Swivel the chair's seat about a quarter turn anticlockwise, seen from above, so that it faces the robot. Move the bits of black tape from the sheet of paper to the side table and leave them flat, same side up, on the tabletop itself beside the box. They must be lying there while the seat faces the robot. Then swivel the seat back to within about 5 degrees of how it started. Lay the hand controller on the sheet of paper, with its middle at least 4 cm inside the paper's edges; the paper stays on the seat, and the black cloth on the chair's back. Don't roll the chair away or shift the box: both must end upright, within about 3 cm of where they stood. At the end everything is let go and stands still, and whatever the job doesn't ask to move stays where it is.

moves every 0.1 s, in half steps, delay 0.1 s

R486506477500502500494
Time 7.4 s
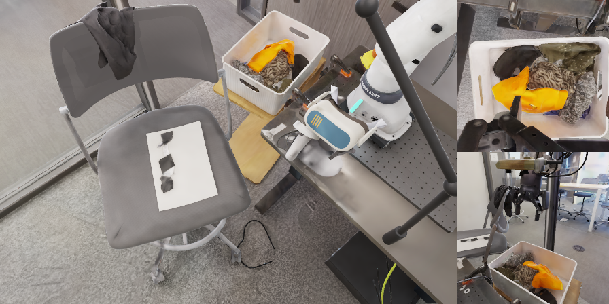C562 R566691492510598484436494423088e634578419

R474512454500504500493
R460518429500506500483
R450520414502508500488
R448520408502508500491
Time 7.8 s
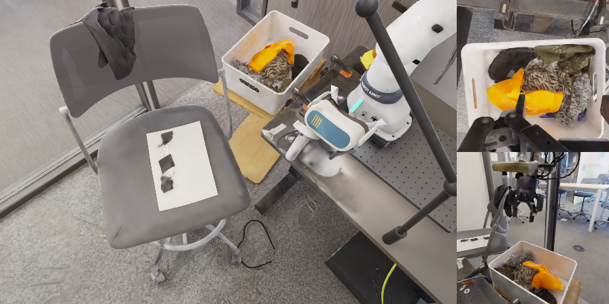C562 R562693485511598483435494424070e633578418

R459514427502508502500
R463512427502508502489
R463510427502510502489
R459512417502510502488
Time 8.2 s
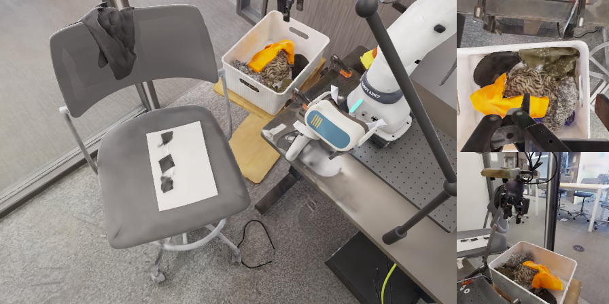C562 R555696474511598483433495426063e633578417

R464508429502508502495
R463510427502508502488
R461512425502508502488
R457514418502510502488
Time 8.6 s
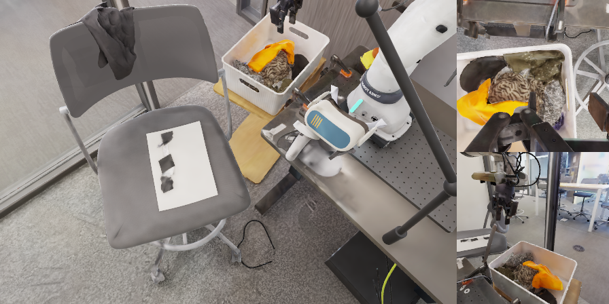C562 R549699463511598483431495428050e632578417

R464512431502508502500
R462516429502508502489
R459518427500510502489
R455522418500510500491
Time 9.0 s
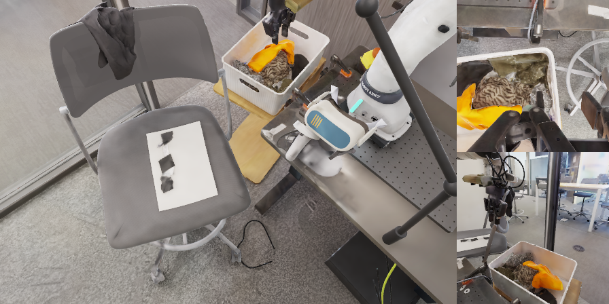C562 R544701453510598484429496430035e632578416

R462520431500508500500
R460520429500508500488
R457522426500510500488
R451524418498510500490
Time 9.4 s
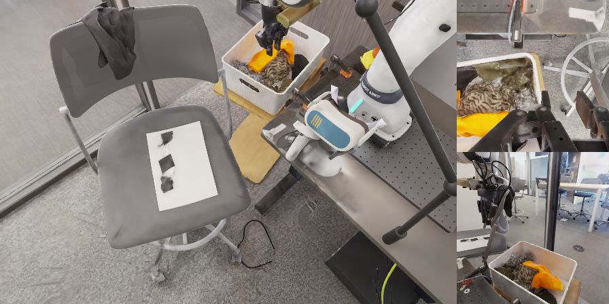C562 R538704443510598484427496432024e629578416

R458520429498508498500
R455520428498508498489
R451520426498508498489
R445524419498510500489
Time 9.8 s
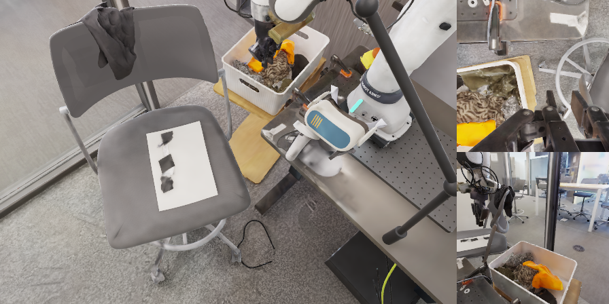C562 R533707433510598484425497434014e625578417

R451520428498508498500
R451522426498508498488
R449524424498510498488
R444528417498510498490
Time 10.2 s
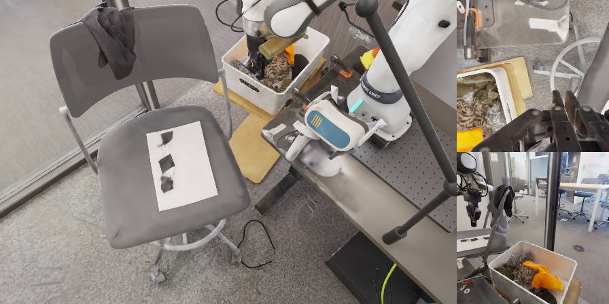C562 R528710423510598484423497436001e619578419

R453524428496508498500
R453528426496508498500
R451530426498508498500
R449532420498510498500
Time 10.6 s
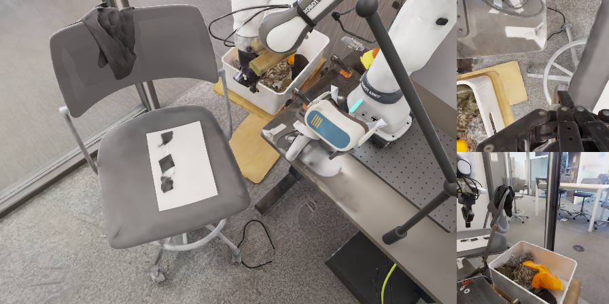C562 R522714412509598483421497439000e612579421

R456528432500508498500
R456530430500506498500
R453534428500506498500
R449536420500508498500
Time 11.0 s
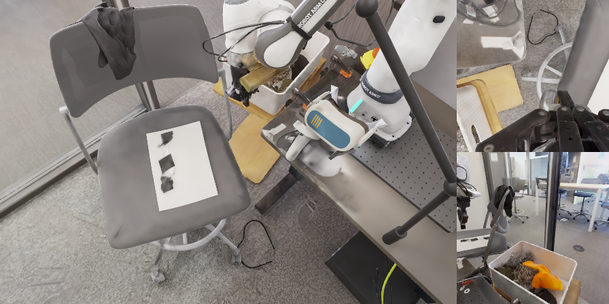C562 R516719402509598483419497441000e604581423

R456532432500508498500
R456534430498508496500
R453536428498508496500
R449540420500508498500
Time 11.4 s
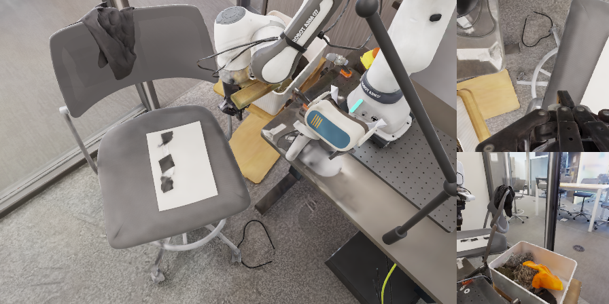C562 R511723393509598483417498444000e595584425

R456536432500506498500
R456540430500506498500
R454542430500508498500
R449546426500510498500
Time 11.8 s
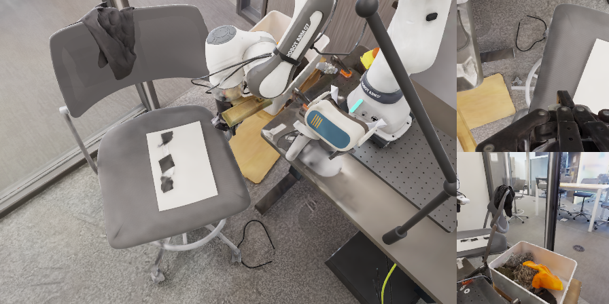C562 R506728382509598482416498446000e585588426

R456538440500508498500
R454542436500508498500
R452544436502508498500
R447546428502508498500
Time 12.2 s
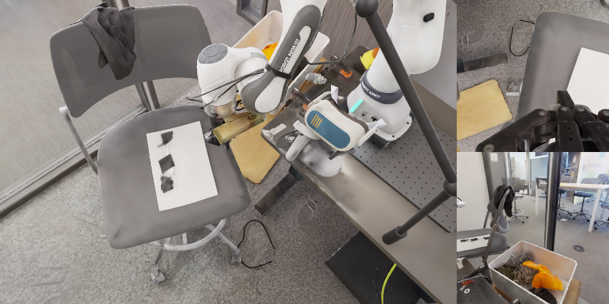C562 R501734372509598481414498449000e577594424

R454540438502506498500
R454542436502508498500
R452546434502508498500
R447548428502508498500
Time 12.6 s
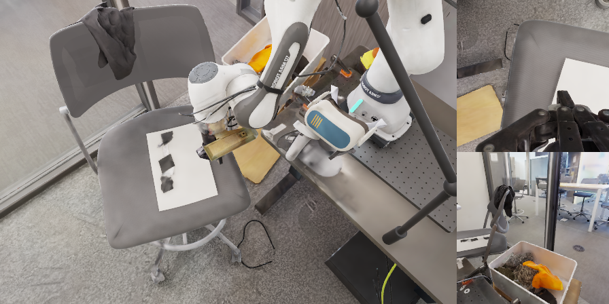C562 R496739363509598481413499451000e570600420

R454542440502506500500
R454546438502508500500
R452548436504508498500
R447550428504508498500
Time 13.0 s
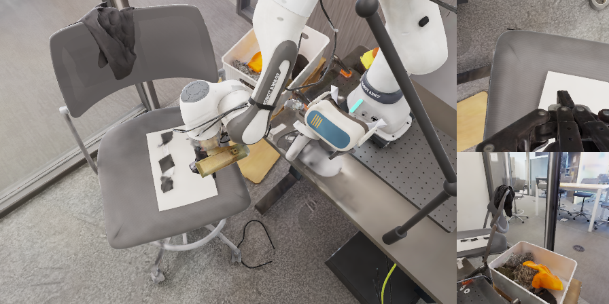C562 R491745353509598480411499454000e563608415

R454544440504506498500
R461556445504506498500
R466568453506506497500
R464578453506504497500
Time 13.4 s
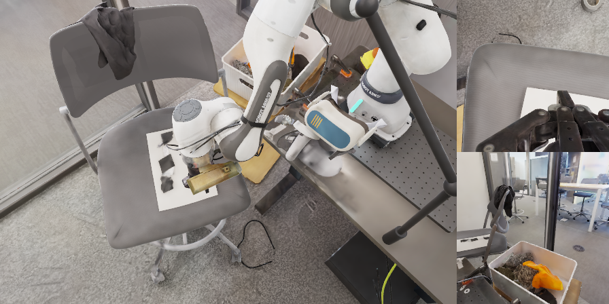C562 R486751344508597479410498456000e558616410

R468568461504504498500
R473576466
R475582472
R476584476
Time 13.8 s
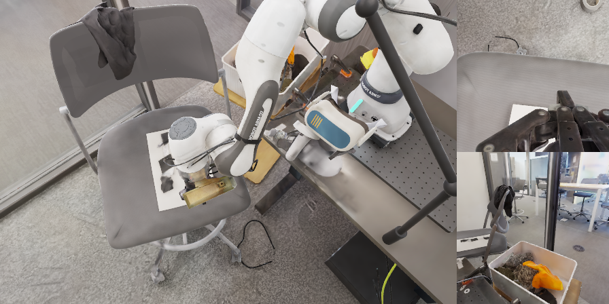C562 R484761338509597479410499457000e554625406

R478580478
R480558484
R483548487
R483540493
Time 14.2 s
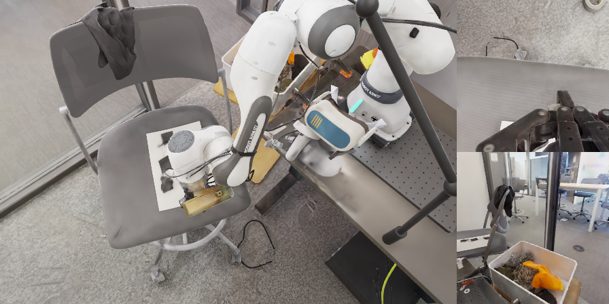C562 R483771336510597479410500457000e551633403

R486536497
R486536499
R488532499
R490530499
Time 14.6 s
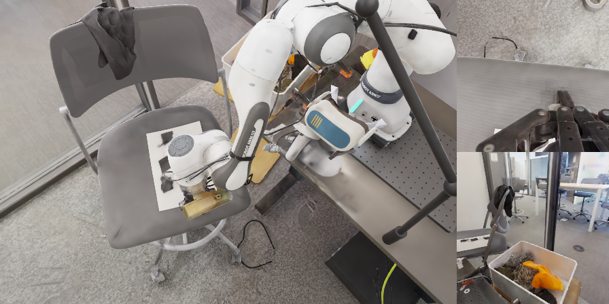C562 R482775335510597479409500458000e551637402

R490528499
R490526499
R492526499
R492520499
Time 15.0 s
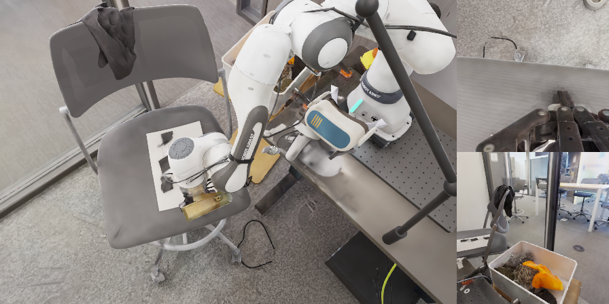C562 R482778335510597479409500458000e550639401

R492516499
R494516501
R494516503
R496516502
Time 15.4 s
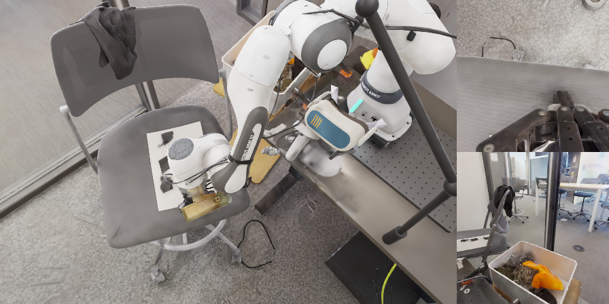C562 R482778335509597479409500458000e550640401

R496516502
R496516504
R498516504
R501516506
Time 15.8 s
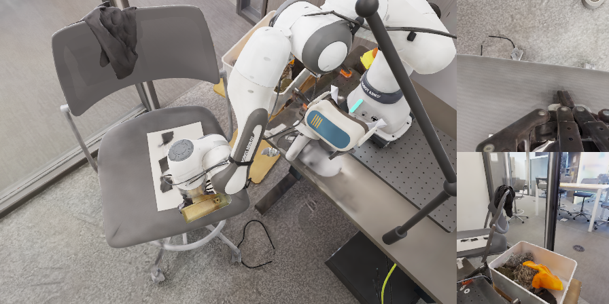C562 R481778334509598480409499458000e550640400

R503516508
R503516508
R503514508
R511516513504496500500
R520518518504492500500
R537518533504482500500
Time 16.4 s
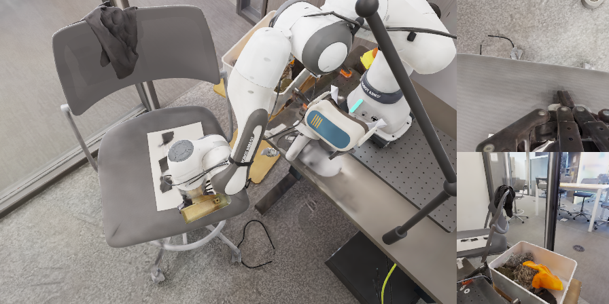C562 R481778334508598480410499457000e550640400

R552518546504472498500
R574516568502462498500
R592516586504454496500
R588516585503462494500
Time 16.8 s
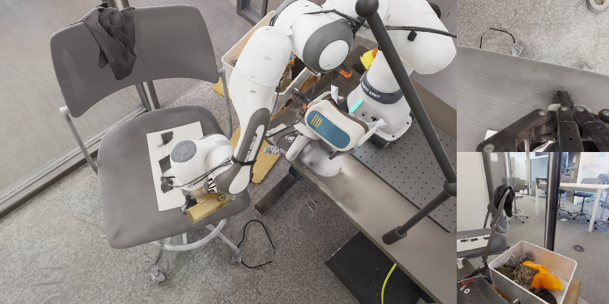C562 R484778336508598482417497444000e550638402

R591516600503460492500
R590516608503456494500
R573516596502464496500
R570516604502462496500
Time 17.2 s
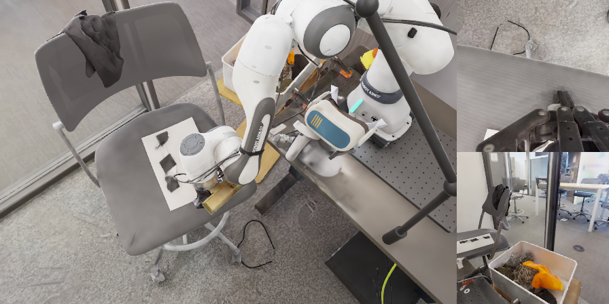C562 R494779345514598485429499429000e551633407

R566514613502458498500
R553514598502464498500
R548514606500462500500
R544514613500458500500
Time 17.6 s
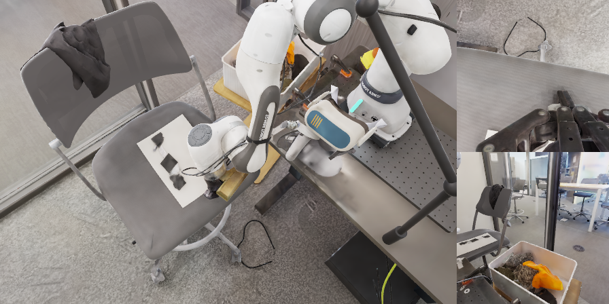C562 R501779355517598489443501418000e551628412

R533514597500464500500
R528514606500462500500
R524514612498458500500
R516514595498464502500
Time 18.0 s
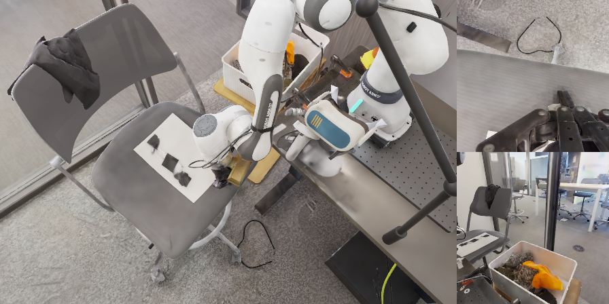C562 R506779366520598492460501408000e552625417

R511514603498462502500
R506514610498458502500
R500514592498466502500
R495514601498462502500
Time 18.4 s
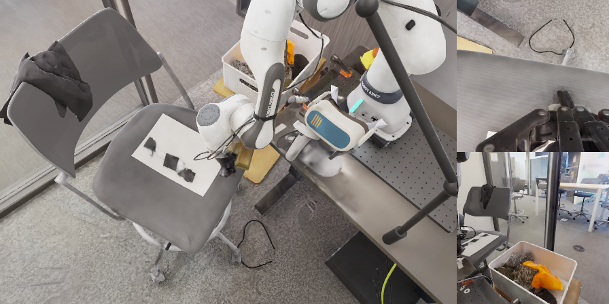C562 R509779378521598495477500403000e553622423

R489514605500458502500
R486514590500464502500
R480514596500462502500
R475514599498458502500
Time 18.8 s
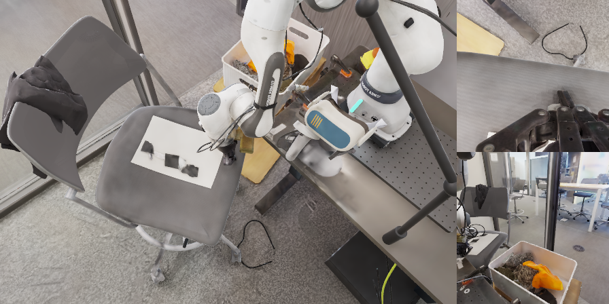C562 R509779390522598500495501400000e554621429

R475514581498464502500
R467514583496462502500
R463514582496460502500
R464514565496464502500
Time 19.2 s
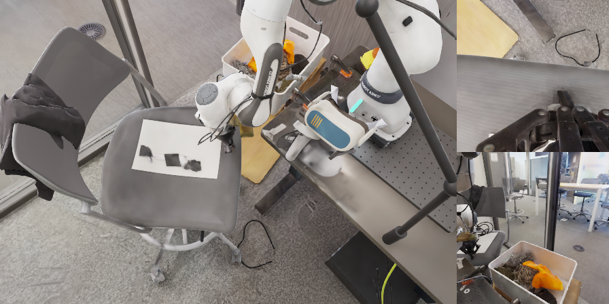C562 R507778402522597504513501401000e555621433

R463514560496466502500
R464514547498470502500
R467516537496472500500
R474516522496478500500
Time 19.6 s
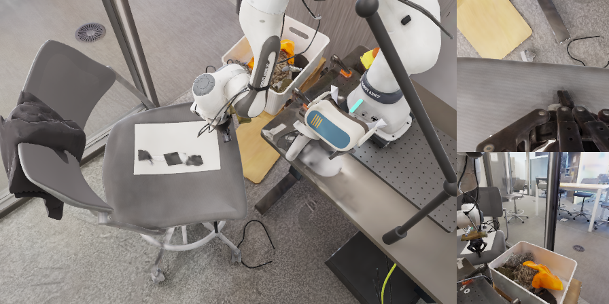C562 R503778412520598508528502404000e555621437

R477516514496480500500
R481516508496484500500
R482516504496484498500
R482516504496486498500
